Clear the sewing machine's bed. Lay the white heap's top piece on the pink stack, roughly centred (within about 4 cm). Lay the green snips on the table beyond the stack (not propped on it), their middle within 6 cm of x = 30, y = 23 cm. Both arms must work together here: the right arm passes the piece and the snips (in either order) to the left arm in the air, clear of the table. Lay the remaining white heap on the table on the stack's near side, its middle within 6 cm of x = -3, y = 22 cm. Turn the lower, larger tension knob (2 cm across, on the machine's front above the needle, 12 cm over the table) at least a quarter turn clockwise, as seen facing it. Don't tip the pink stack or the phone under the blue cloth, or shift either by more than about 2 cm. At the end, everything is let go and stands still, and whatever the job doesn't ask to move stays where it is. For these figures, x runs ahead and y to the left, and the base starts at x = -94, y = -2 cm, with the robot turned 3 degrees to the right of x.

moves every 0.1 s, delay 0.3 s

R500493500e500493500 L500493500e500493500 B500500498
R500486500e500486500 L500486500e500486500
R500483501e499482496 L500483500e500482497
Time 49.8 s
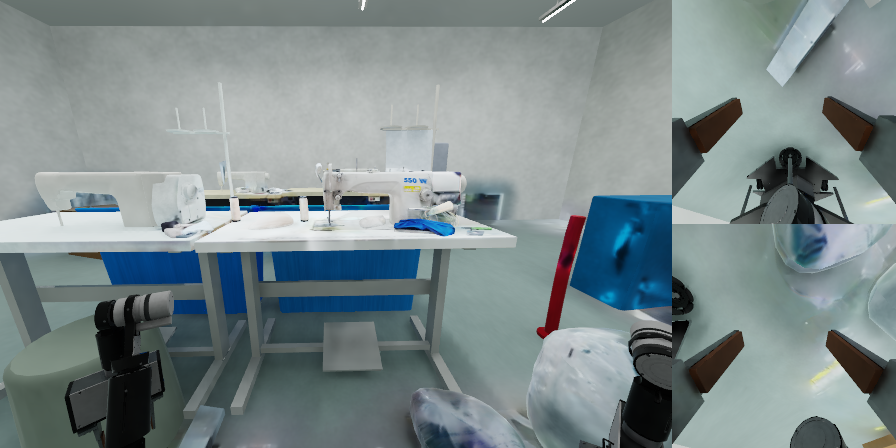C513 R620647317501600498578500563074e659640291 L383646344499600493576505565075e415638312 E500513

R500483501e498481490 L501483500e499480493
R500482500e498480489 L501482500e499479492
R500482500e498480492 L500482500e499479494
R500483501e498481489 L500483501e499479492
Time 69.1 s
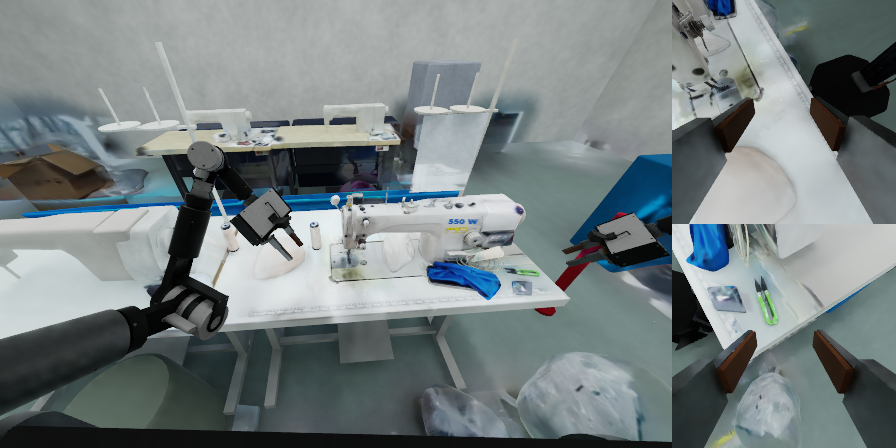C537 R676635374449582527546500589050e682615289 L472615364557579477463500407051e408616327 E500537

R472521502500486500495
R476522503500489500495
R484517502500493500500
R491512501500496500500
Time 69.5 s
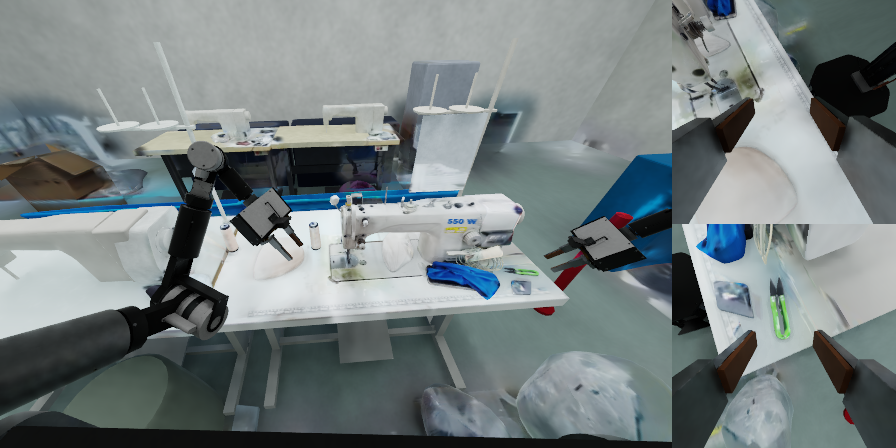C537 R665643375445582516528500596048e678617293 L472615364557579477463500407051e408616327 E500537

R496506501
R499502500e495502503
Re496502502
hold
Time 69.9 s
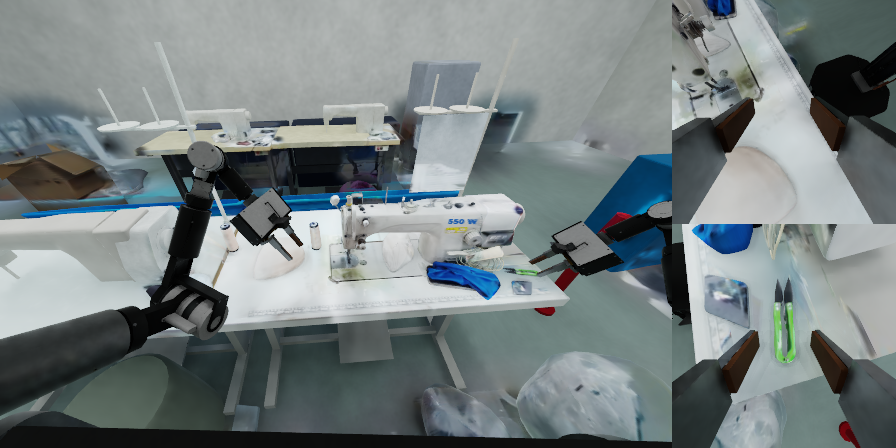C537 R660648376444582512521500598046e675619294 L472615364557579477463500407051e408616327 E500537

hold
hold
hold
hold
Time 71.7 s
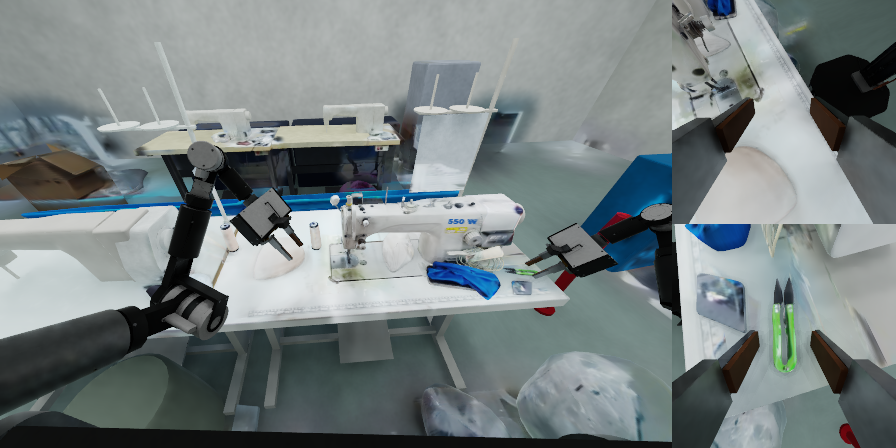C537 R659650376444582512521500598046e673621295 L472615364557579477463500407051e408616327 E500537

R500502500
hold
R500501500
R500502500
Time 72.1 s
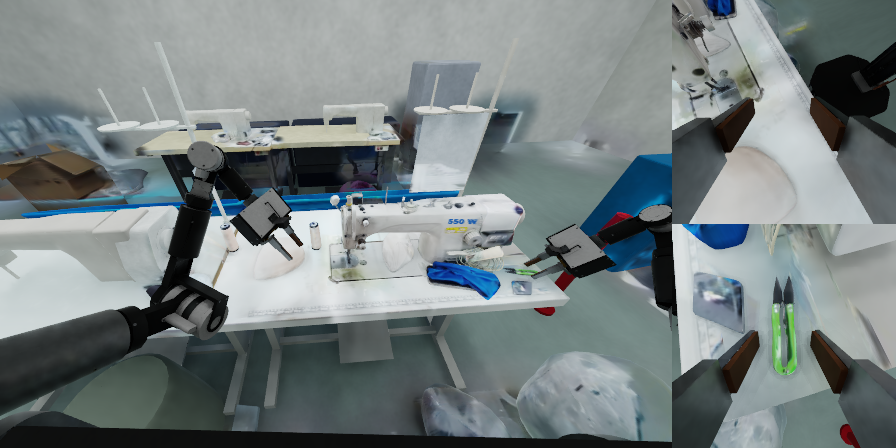C537 R659651376444582512521500598046e672622295 L472615364557579477463500407051e408616327 E500537

R499502500
hold
R500502500
R500502500
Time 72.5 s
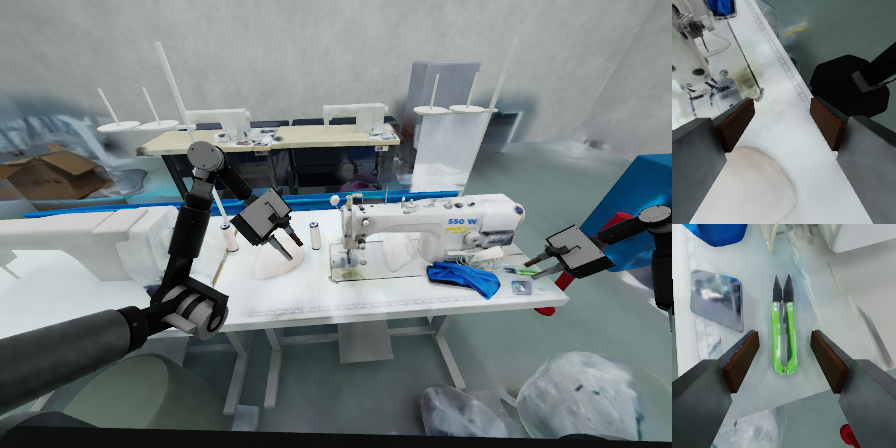C537 R659652376444582512521500598046e672622295 L472615364557579477463500407051e408616327 E500537

R500500500
hold
R500499500
R499498500
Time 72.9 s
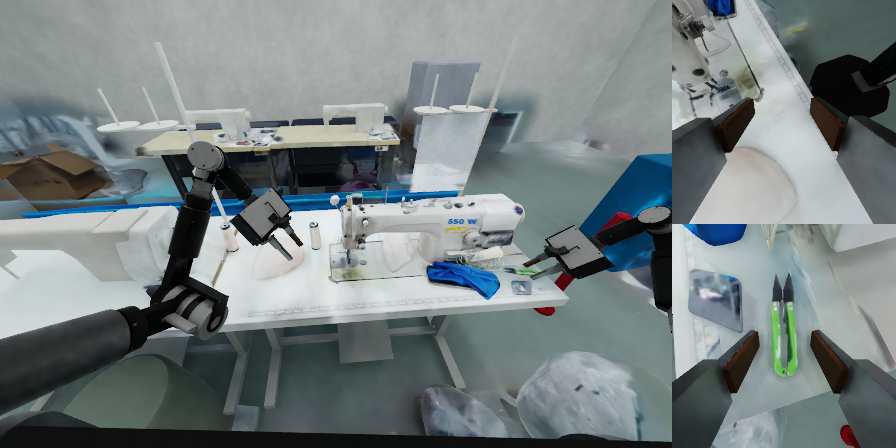C537 R658652376444582512521500598046e672622295 L472615364557579477463500407051e408616327 E500537

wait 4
R500499500500500500463
R500499500500500500463
R500499500500500500484
R500499500500500500485
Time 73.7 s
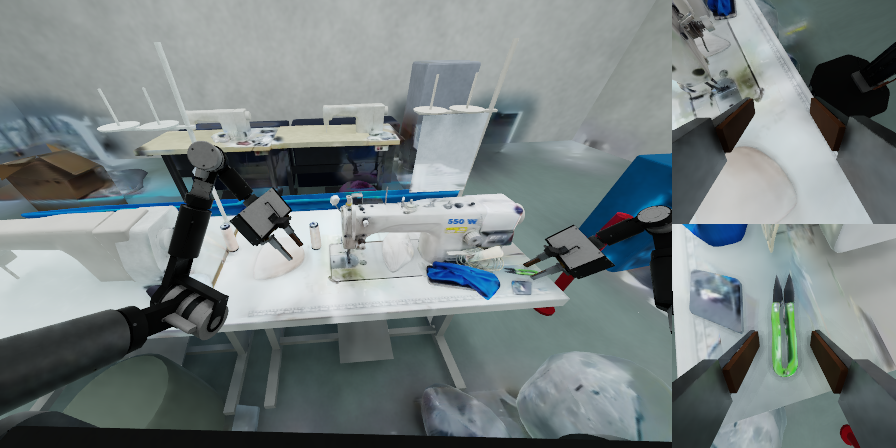C537 R658652376444582512521500598025e672622295 L472615364557579477463500407051e408616327 E500537

R500500500500500500485
R500500500500500500485
hold
hold
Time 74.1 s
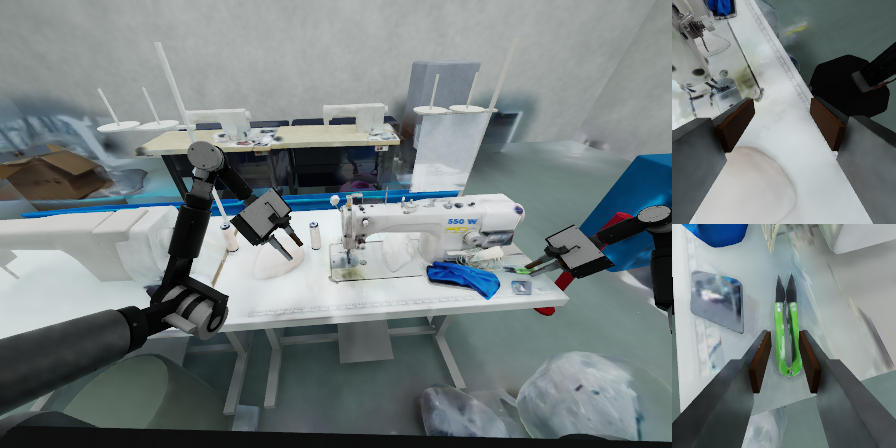C537 R658652376444582512521500598024e672622295 L472615364557579477463500407051e408616327 E500537

R503490496
R507481493
R505487496
R501496499
R500500500
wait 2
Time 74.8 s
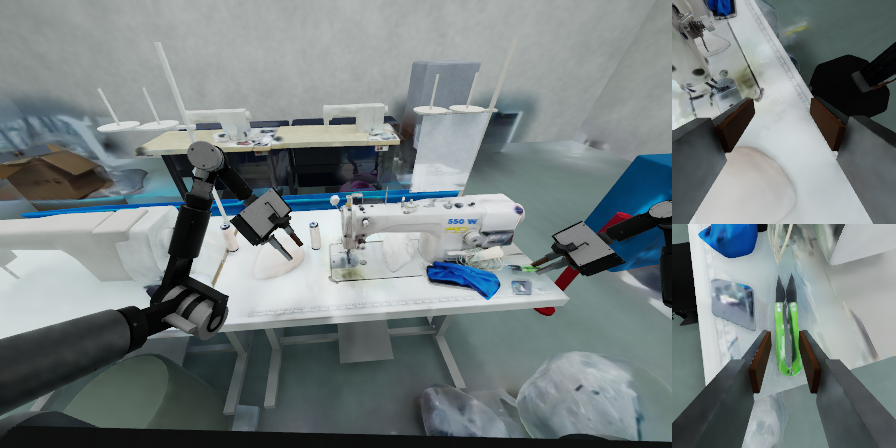C537 R660647374444582512521499598024e674621295 L472615364557579477463500407051e408616327 E500537

R501492493500502500490
R501484485500504500490
R497476476500507500490 Le486496504
R494470470500508500490 Le482496505
R474476473500506500490 L498500501
R455483478500505500490
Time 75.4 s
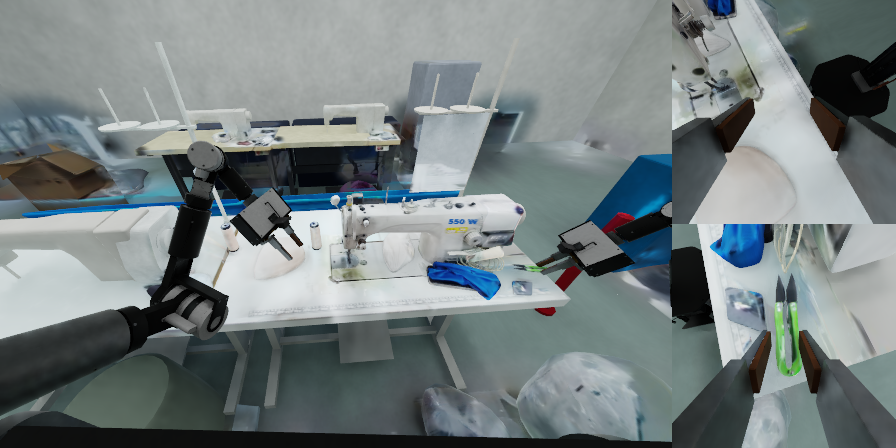C537 R659640368445582516527500596024e674623291 L472615364558578477463500407051e407615328 E500537

R443489481500504500490
R436492483500503500490 Le482495505
R432494485500502500490 Le481495505
R431494488501502500490
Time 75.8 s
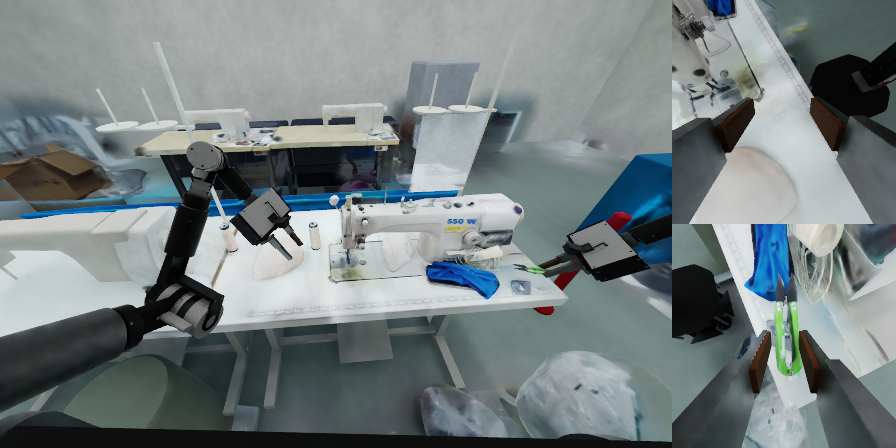C537 R642632358447582520536500593024e669631288 L472615364557579477463500407051e404615329 E500537

R429496491
R428498493
R427498493500500500490 Le486495503
R426498494 Le486495503
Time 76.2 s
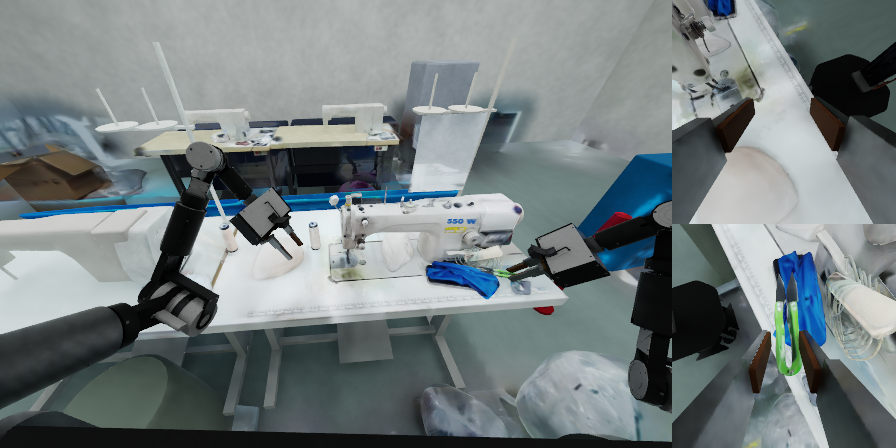C537 R612629353448582522539500592024e654638293 L472615364557579477463500407051e400614329 E500537

R427498494500500501490
R427498493
R426499493500501500490
R426498494
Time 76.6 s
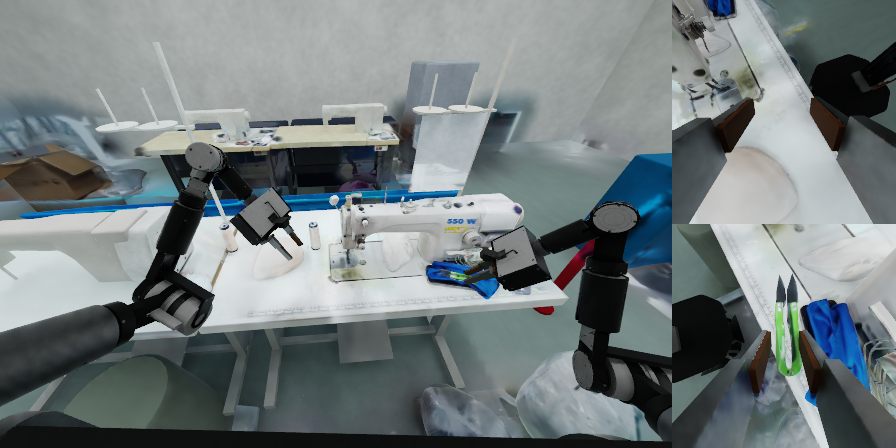C537 R581629351447582523540500592024e634642300 L472615364557579477463500407051e398613330 E500537

R427498493e455496509
R427498493e455495507 Le491496502
R430498495501500500490 L504502497500501501500e493496502
R432498496 L507505495501502502500
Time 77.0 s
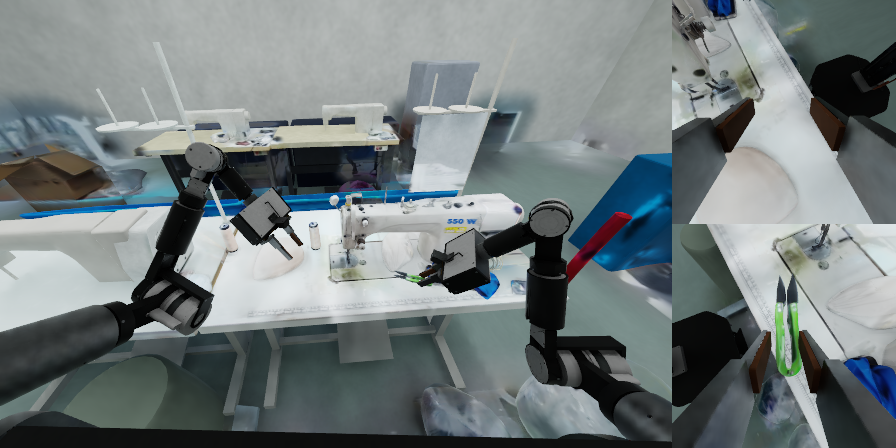C537 R549629349448582523541500591024e613642304 L472615364557579477463500407051e397613330 E500537

R438499498 L515507492501503501500
R443499500 L519509489501504502500
R447499502 L520509488501504502500
R449499503 L520509488500504502500
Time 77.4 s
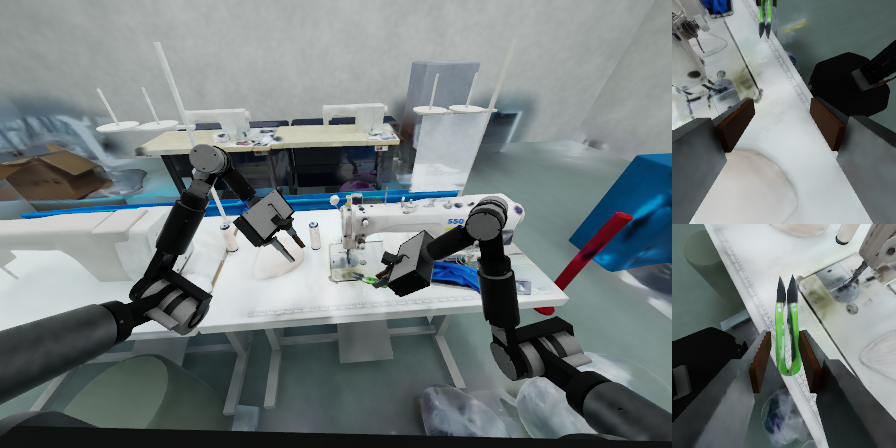C537 R521628349448582524542500591024e595639306 L475617362555580477461500408051e398613330 E500537

R460499502 L516508491500503502495
R471499501 L512506493501503501495e497496503
R486500501 L506503496e492496503
R497500500e501497504
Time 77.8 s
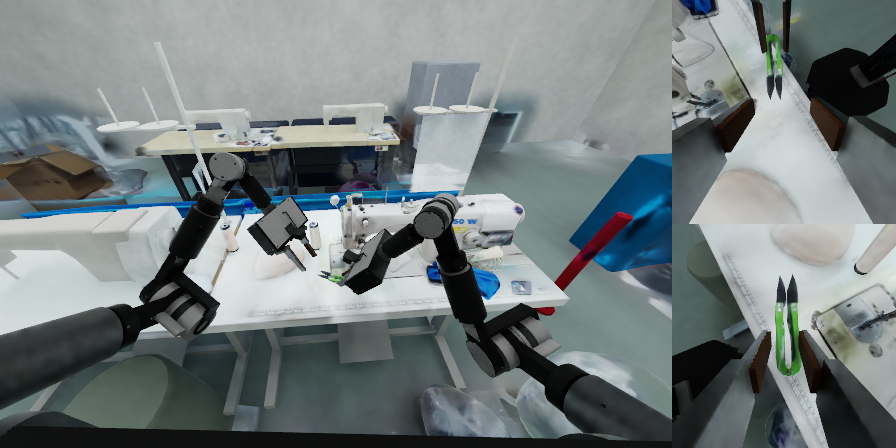C537 R500628351448582524541500591024e583635307 L483620358551582475456500410049e402613330 E500537

Re503497504
hold
hold
hold
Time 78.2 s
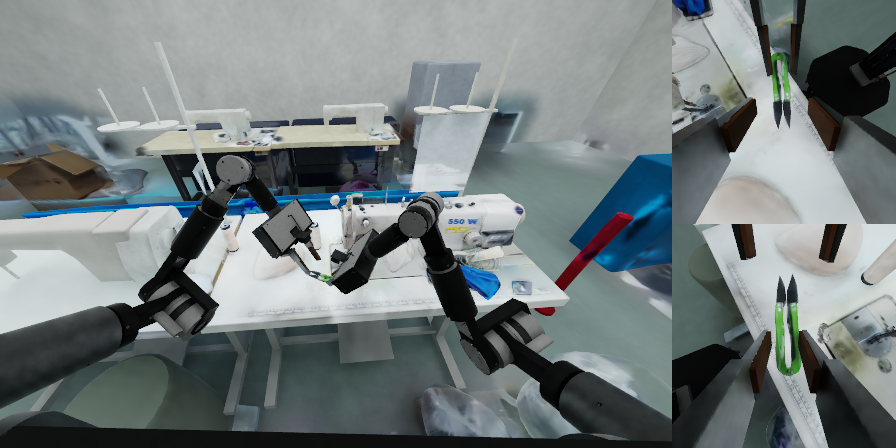C537 R497628351448582524541500591024e580633307 L484621357551582474455500411047e401613330 E500537

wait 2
L506508498
L512516496
L513518494
L513518494
L507511496e496504498
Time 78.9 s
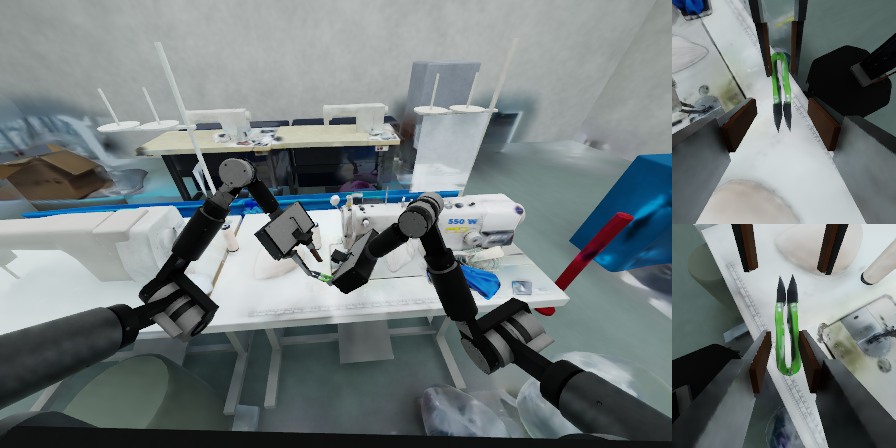C537 R497628351448582524541500591024e581633307 L487625356551582474455500411047e402614330 E500537

L502503499e493499501
hold
hold
hold
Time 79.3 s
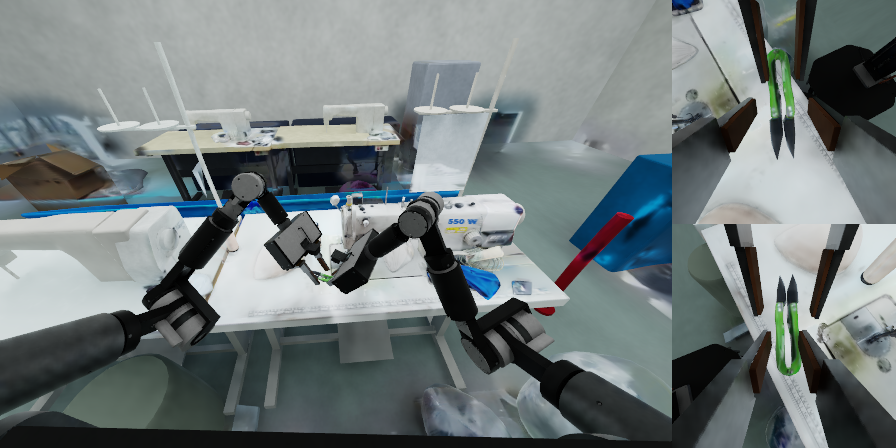C537 R497628351448582524541500591024e581633307 L490629354551582474454500411047e402617328 E500537

L500500500500499500462
L500500500500499500462
L500500500500499500484
L500499500500499500486
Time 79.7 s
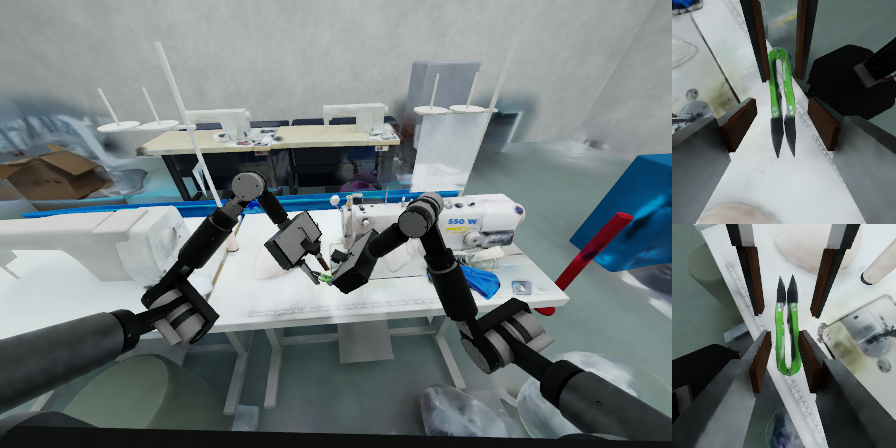C537 R497628351448582524542500591024e581633308 L490629354551582474455500411026e402616328 E500537

L500499500500500500486
L500500501500500500486
hold
hold
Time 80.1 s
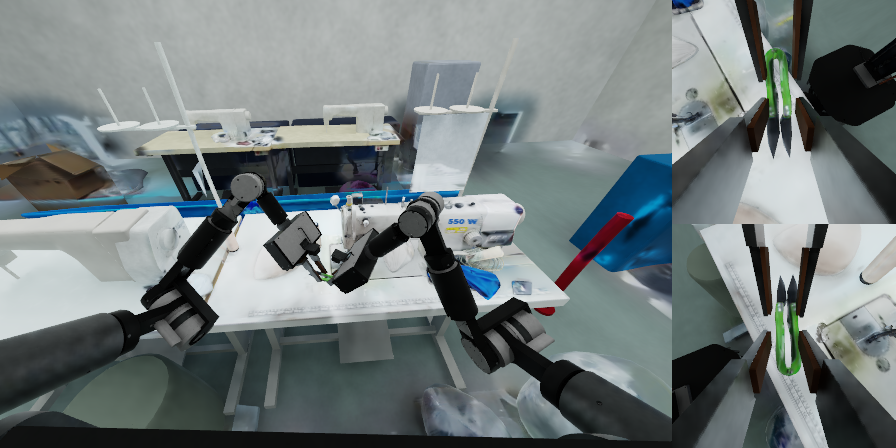C537 R497628351448582524542500591024e581633308 L490629354551582475455500411024e402617328 E500537

hold
hold
R499499499500500500522
R499499499500500500522
R500499500500500500510
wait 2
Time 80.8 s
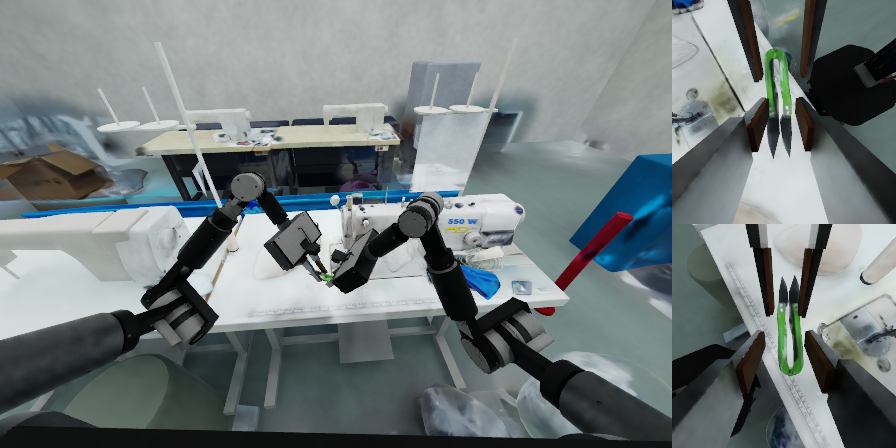C537 R497628351448582524542500591045e581633308 L490629354551582475455500411024e402617328 E500537

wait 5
R506490497
R513480494
R519477495500505501500 L488499505499495498490
R523477497501510501500 L476499510499491497490
R522489502502516502500 L461499518499486495490e463516491
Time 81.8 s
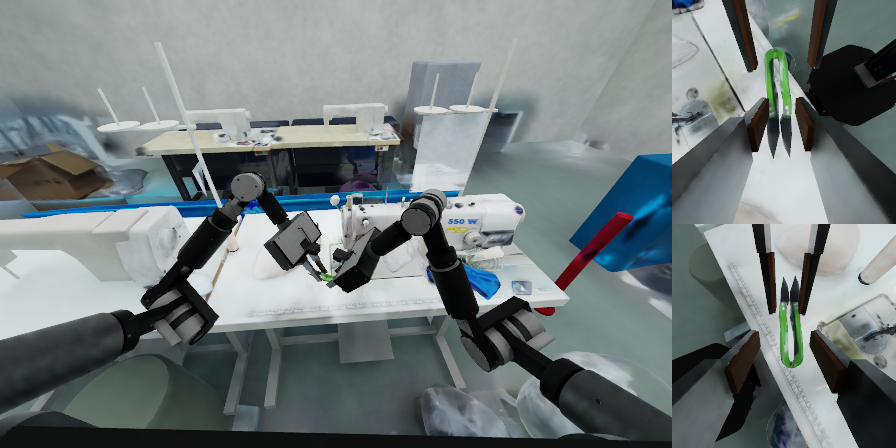C537 R499624349448582524541500591045e581632308 L490629354551582475455500411024e399618328 E500537

R519501506503520503500 L450499524498481494490e457521486
R519506505503521503500 L451501530498480494490
R519505505503521503500 L456502534498480494490
R520505506503521503500 L464505542499482497490
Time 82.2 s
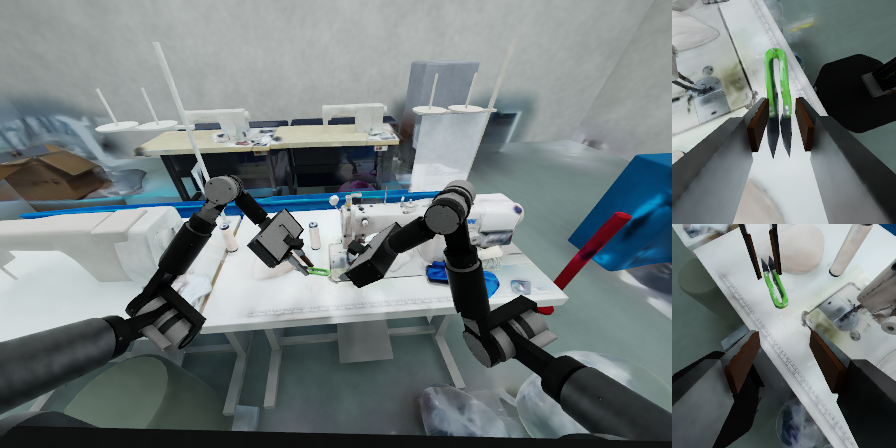C537 R509619350453580538561499579045e582633309 L475628362561578485475501403024e389623325 E500537

R522506506502521503500e510508496 L472506548500483500490
R524506507503521502500e511506498 L477506553500483501490
R525505510504521502500 L480507556500483501490e508492506
R527505510504521502500 L482507557500484500490e512491507
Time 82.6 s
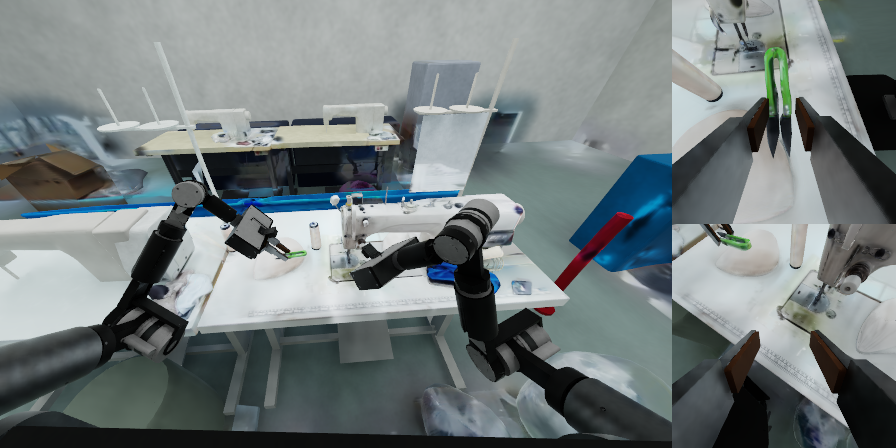C537 R517621352464576555584500555045e585638305 L459630380567574502503500400024e379626322 E500537

R529506510504521501500 L484507556500484500490
R530506511504522501500 L482507556499484501490
R531505512504522501500 L482507556499484501490
R524504509503516500505e508500503 L486512549499486502490
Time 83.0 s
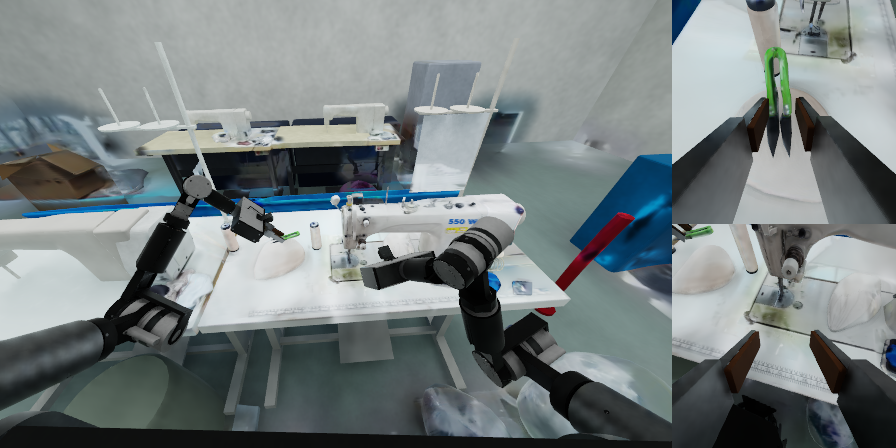C537 R529624357483571568597500525045e588640304 L452634406563575519529500404024e381622325 E500537

R517503506502511500505e507499503 L489517543499490503490e515481511
R509501504502506500500 L493525534497495505490e518476513
L497531526496499506490
L499524516498500505490
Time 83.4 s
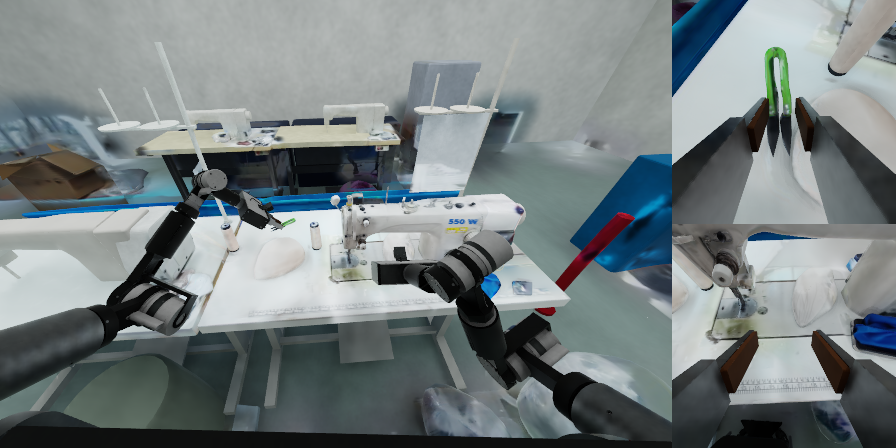C537 R540625360501568574600500499049e590641303 L445639428556577531548500412024e385613330 E500537

L500516507499500503490
L500511503
L500506501
L500503500
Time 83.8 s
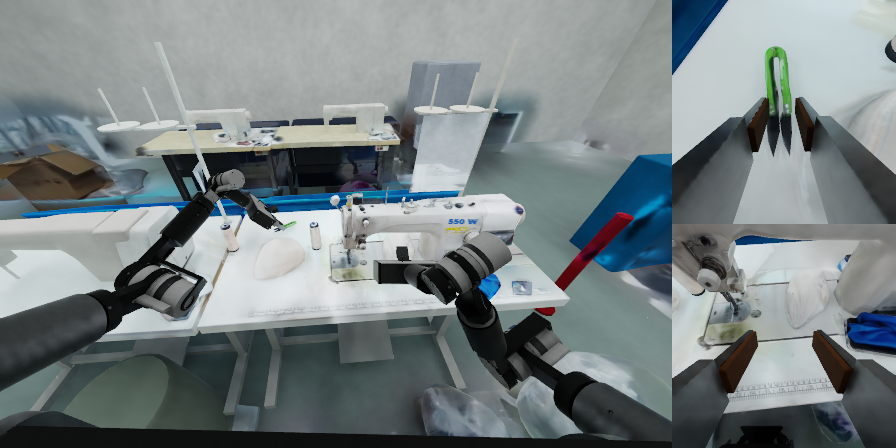C537 R541626361502567574600500498049e591641303 L445650436550582528549500413023e390606333 E500537

hold
L500500499500501500522
L501500499500501500522
L500499500500500500510
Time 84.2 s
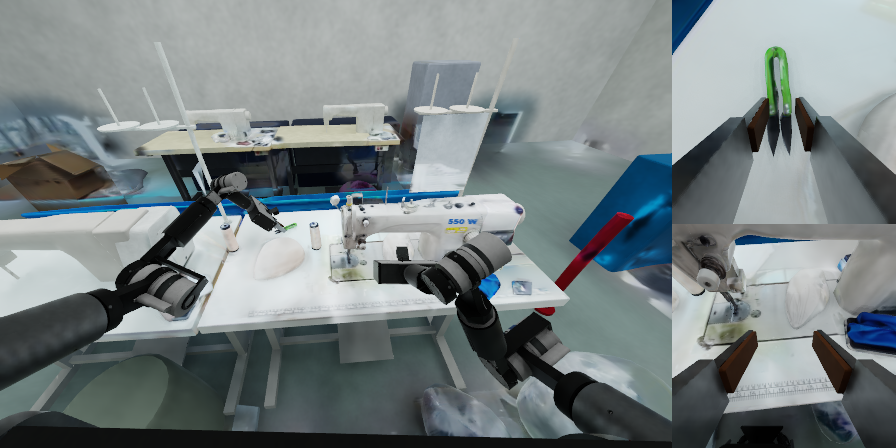C537 R541626361502567574600500498049e591641303 L444652436550582528549500413023e391605334 E500537

hold
hold
hold
hold
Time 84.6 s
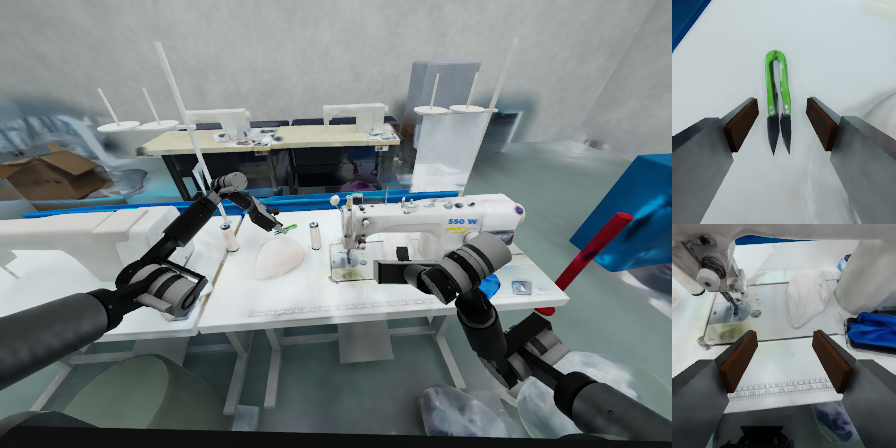C537 R541626361502567574600500498049e591642303 L444652436550582528549500413044e389607333 E500537

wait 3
L498488494501502497500
L497475487503503494500
L496462477505506490500
L497453469507508487500
L505459460504513493500e494517490
L514467451501517500500e504503498
L520468449500518501500
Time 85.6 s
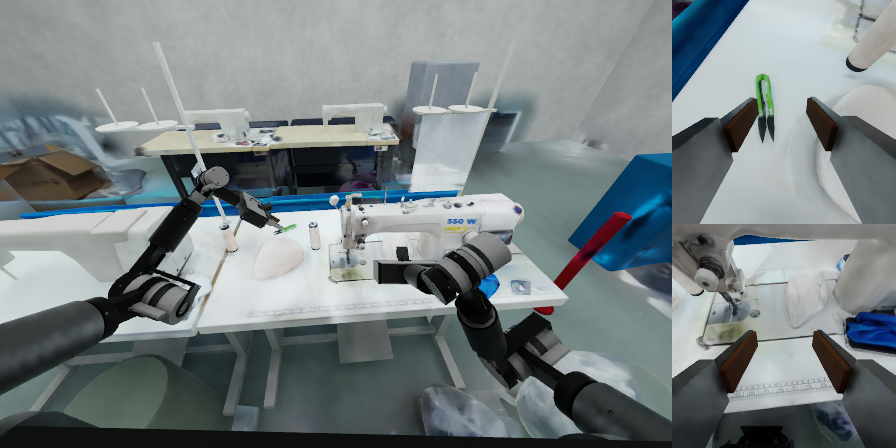C537 R541626361502567574600500498049e591642303 L443635426564572528541500409044e385612330 E500537

L521471448500519501500
L522471447501519501500
L522471447500519502500
L522471447500519502500e520494504
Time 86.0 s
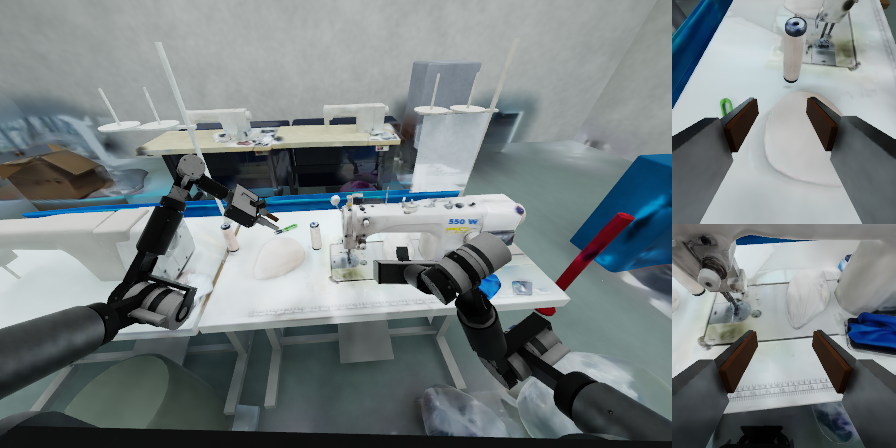C537 R541626361502567574600500498049e591642303 L450622403569572509514500401044e385615329 E500537

L523471447500518501500e524494504
L519477459500514500500
L513483470500510500500
L506491485500505500500
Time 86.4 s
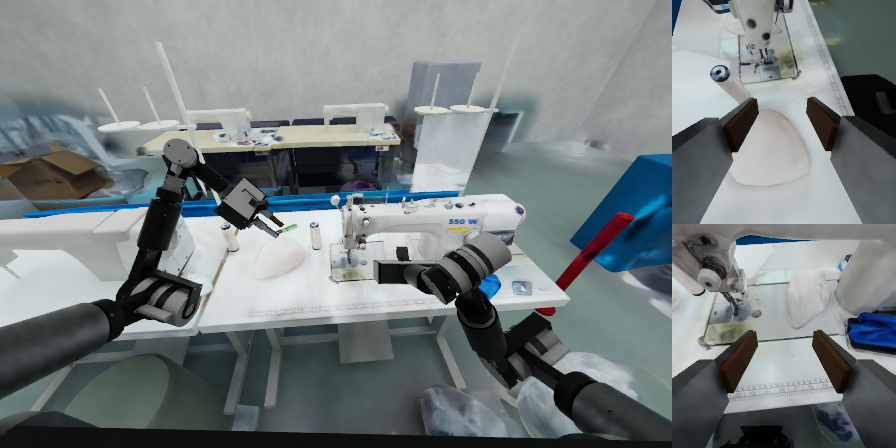C537 R541626361502567574600500498049e591642303 L459610380566574490485500401045e390613330 E500537

L502497497
hold
hold
hold
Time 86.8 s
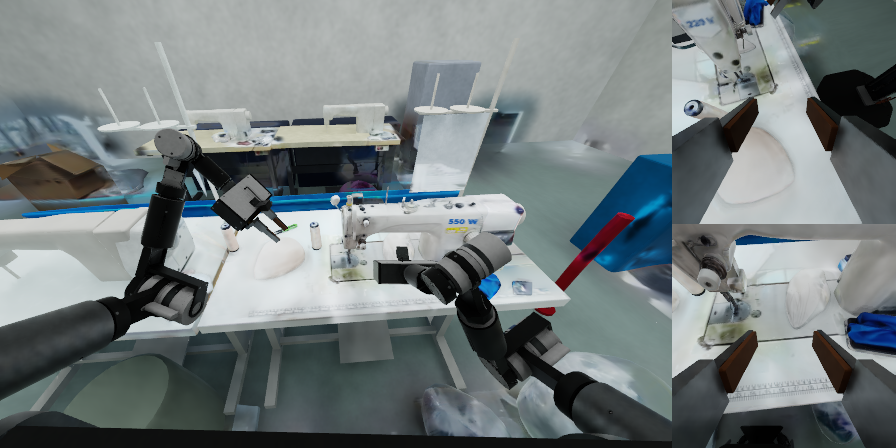C537 R541626361502567574600500498049e591642303 L462606372565574484476500403045e394611331 E500537

R499507506503499500490
R498514512506497500490
R499525519509496500476
R498532525512495501479
R499531526510496500481
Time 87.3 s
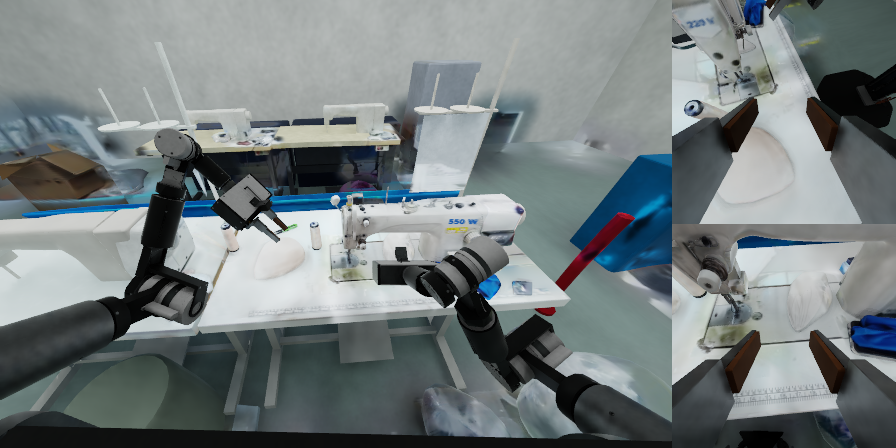C537 R540628364500563577600500500041e596645300 L462606372565574484476500403045e394611331 E500537

R500528526507498499487
R499522527503499499493
R499518527
R498515527500500500492
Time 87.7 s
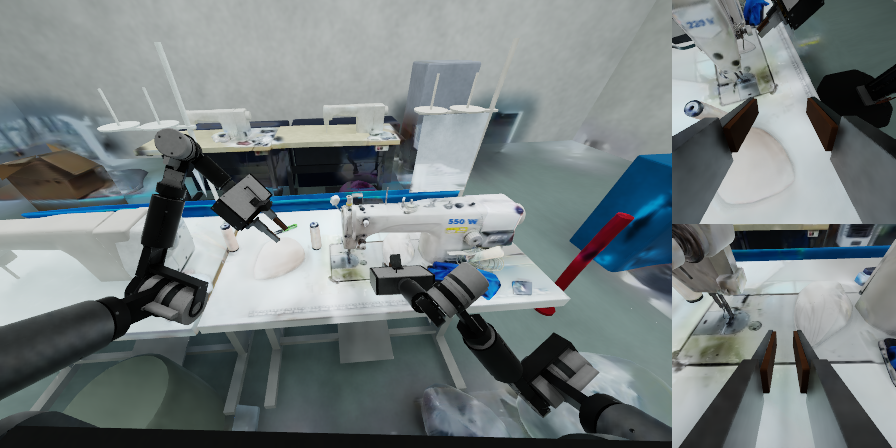C537 R539640375495550586600500506011e607652294 L462606372565574484476500403045e394611331 E500537

R498514526500500500493
R498509520
R499505515
R499503511
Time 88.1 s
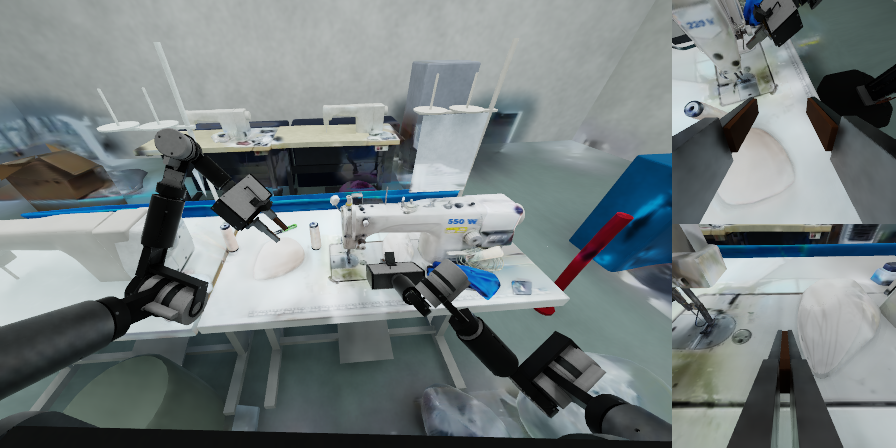C537 R538647387494550586600500507000e610652294 L462606372565574484476500403045e394611331 E500537

R499502508
R500501504
hold
hold
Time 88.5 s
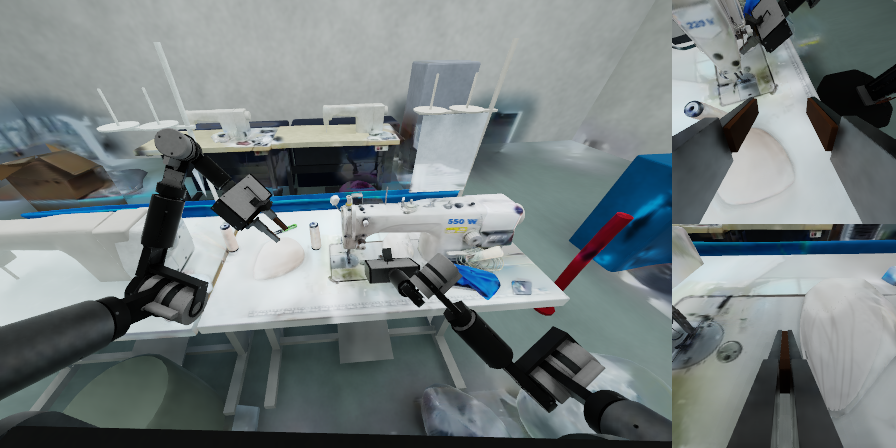C537 R538649392495550586600500506000e610651296 L462606372565574484476500403045e394611331 E500537

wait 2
R500500500
R499501501
R499502501
hold
R500502500
R500502500
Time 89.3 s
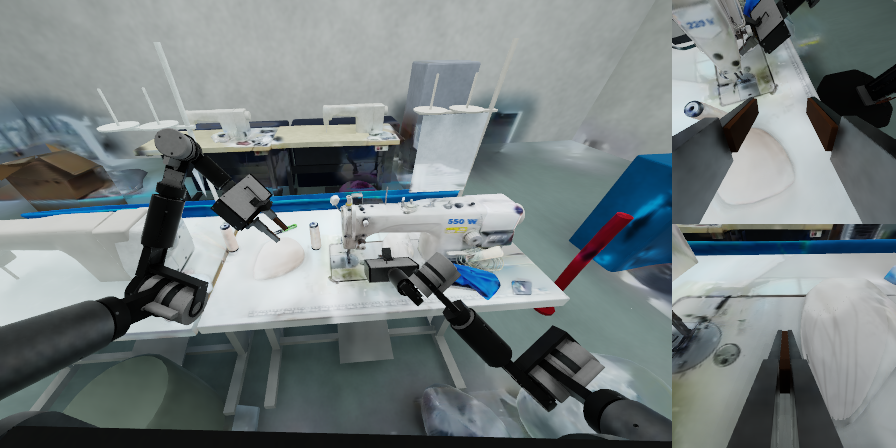C537 R537650393495550586600500506000e610650296 L462606372565574484476500403045e394611331 E500537

R500502500
hold
R500502500
R500502500
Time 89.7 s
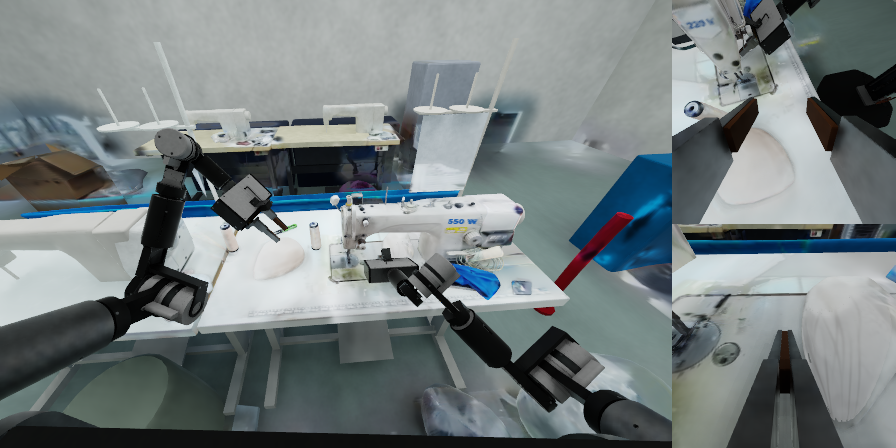C537 R537650393494550586600500506000e610651296 L462606372565574484476500403045e394611331 E500537

R500502500
hold
R500502500
R500502500
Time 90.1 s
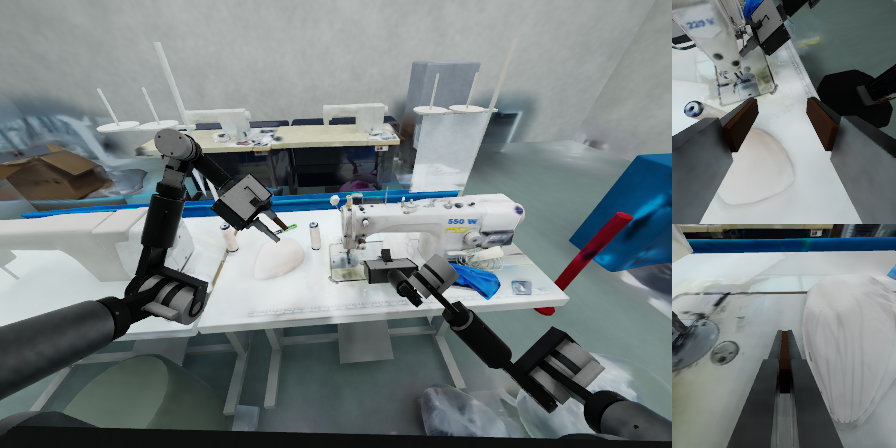C537 R537651393494550586600500506000e610651295 L462606372565574484476500403045e394611331 E500537

R500500500
hold
R500499500
R500499499
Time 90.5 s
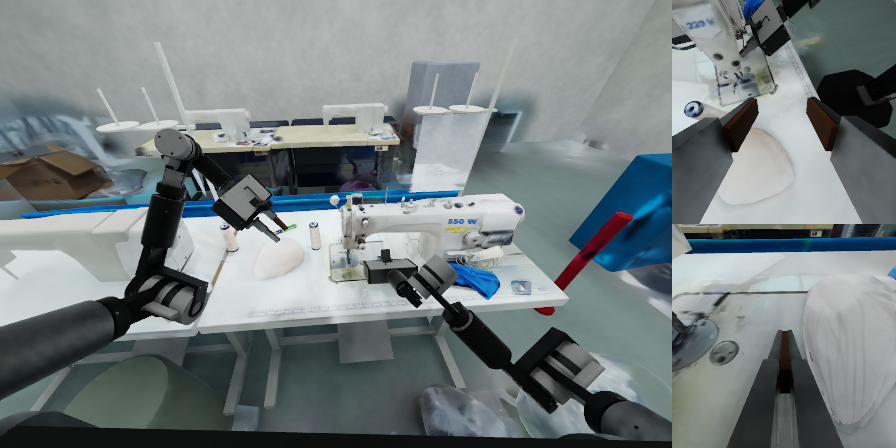C537 R537651393494550586600500507000e610651295 L462606372565574484476500403045e394611331 E500537

hold
hold
hold
R499496500
R500492500
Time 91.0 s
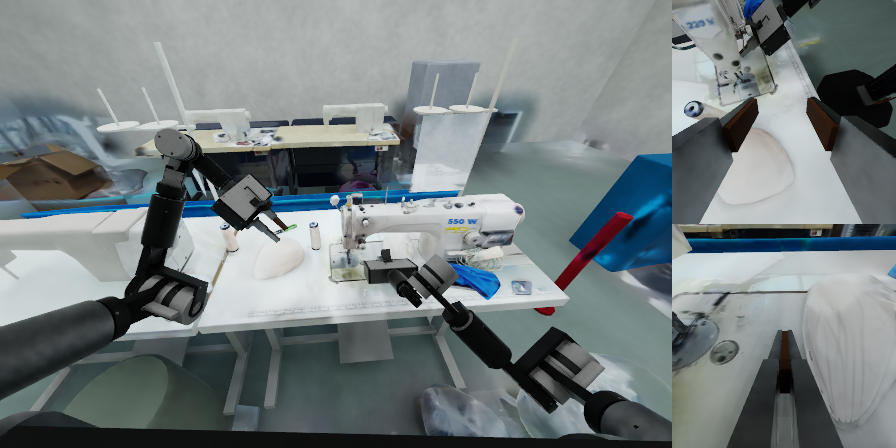C537 R537651392495550586600500506000e610651296 L462606372565574484476500403045e394611331 E500537

R505491502
R509492503
R514496504
R516499504
R511502502
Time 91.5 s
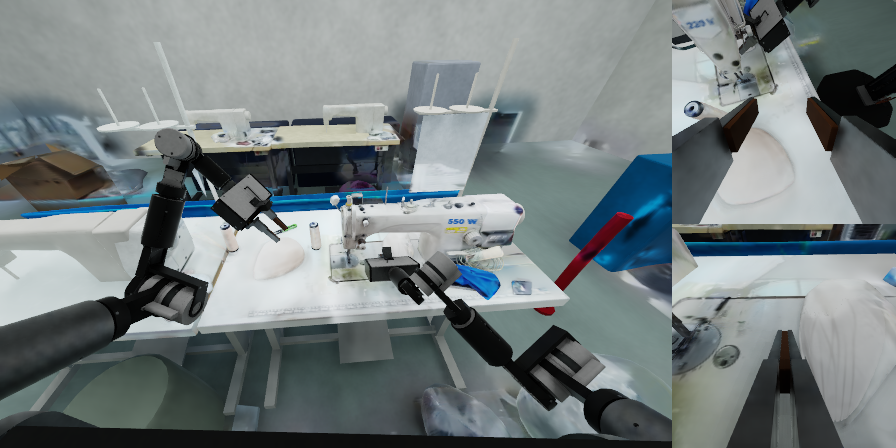C537 R539648393494550586600500506000e611650296 L462606372565574484476500403045e394611331 E500537

R504504501
R501504500
R500503500
hold
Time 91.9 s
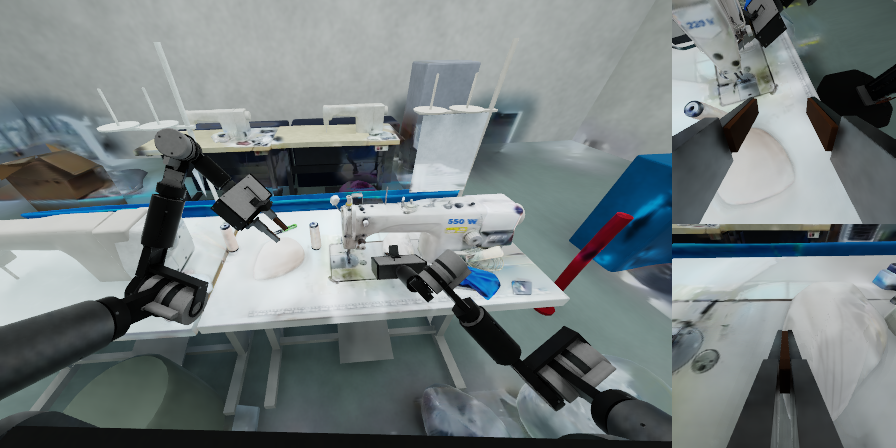C537 R543649394494550586600500507000e614650296 L462606372565574484476500403045e394611331 E500537

hold
R499500500
R497500499
R494500499
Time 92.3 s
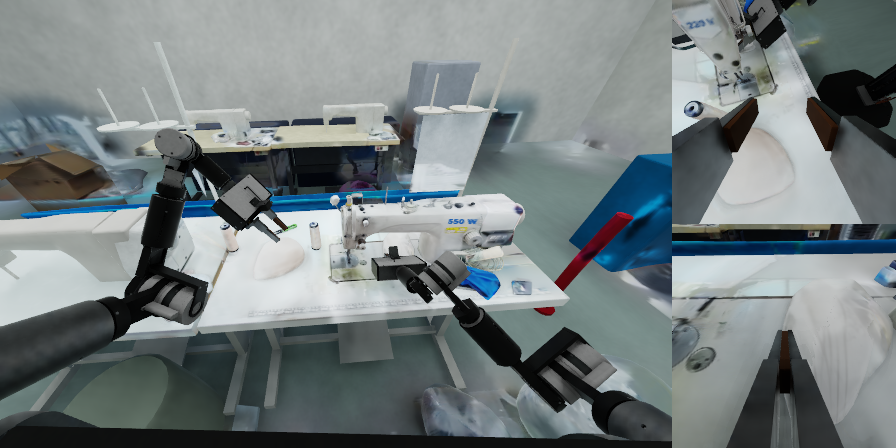C537 R543650394495550586600500506000e614651296 L462606372565574484476500403045e394611331 E500537

R492500499
R491499499
R491499499
R493500499
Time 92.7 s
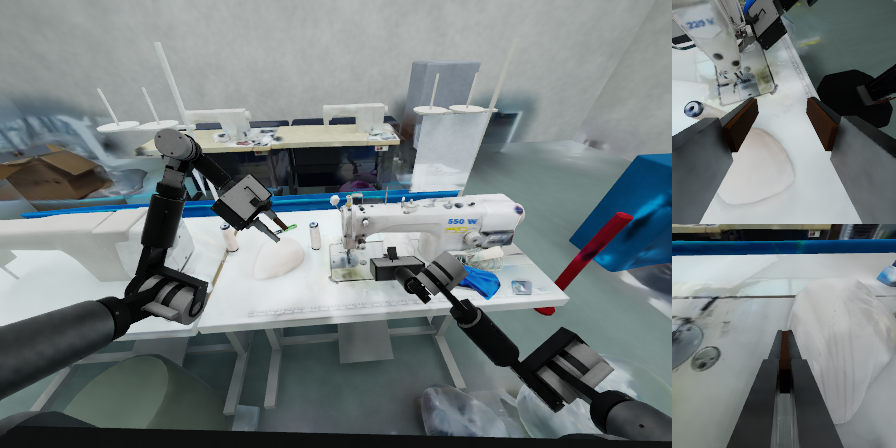C537 R541650394495550586600500506000e613650296 L462606372565574484476500403045e394611331 E500537

R495500500
R498499500
hold
hold
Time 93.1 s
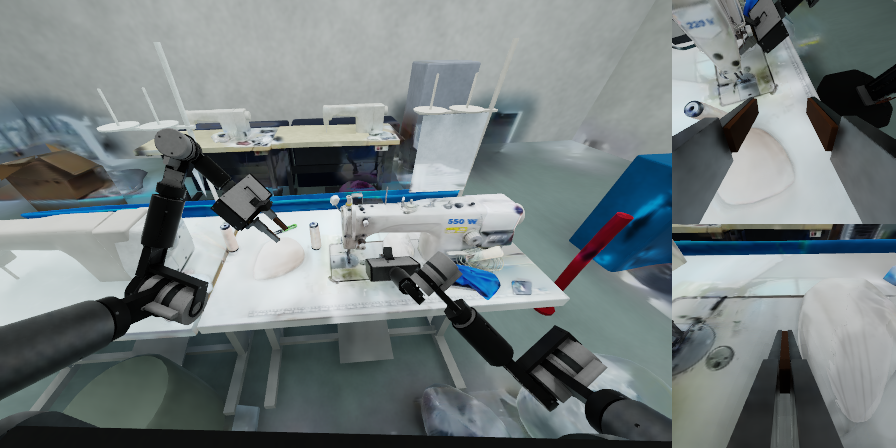C537 R538650393495550586600500506000e611650296 L462606372565574484476500403045e394611331 E500537

hold
R500498495
R501496490
R502493483
R503491478
R509494476499500500518
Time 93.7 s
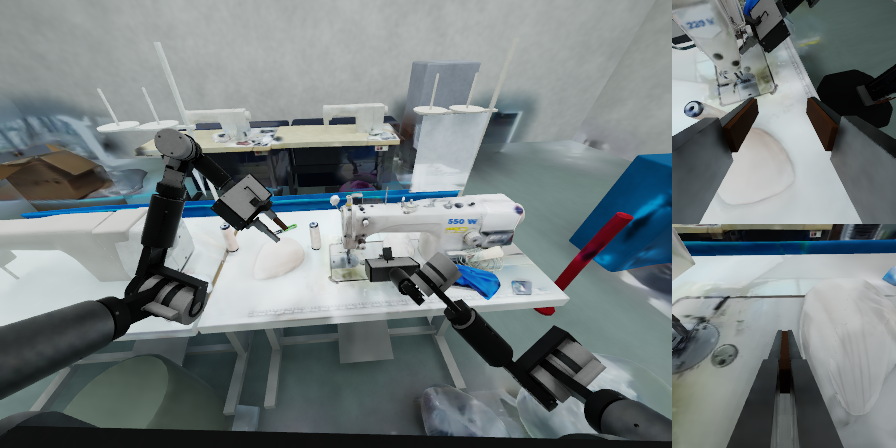C537 R538649391495550586600500506000e611651296 L462606372565574484476500403045e394611331 E500537

R515496475497500500518
R519497475496500500529
R521498475495500500521
R517499481496500500517
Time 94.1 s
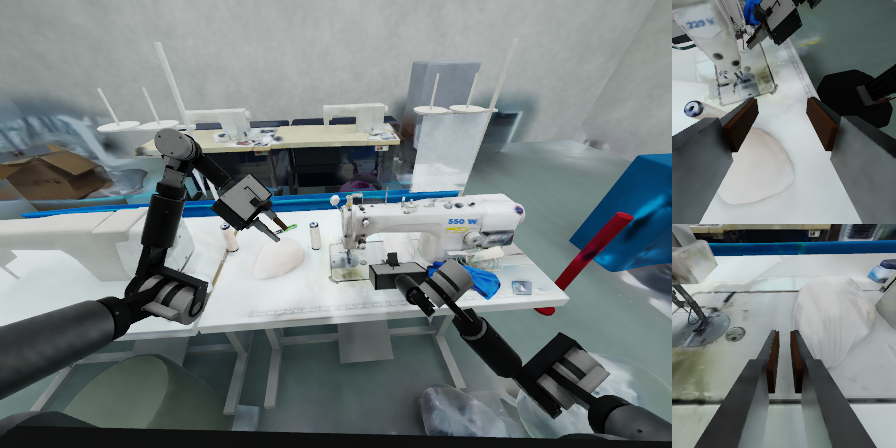C537 R542646381495552585600500506018e613653293 L462606372565574484476500403045e394611331 E500537

R512499487498500500511
R507499493
R502499498
hold
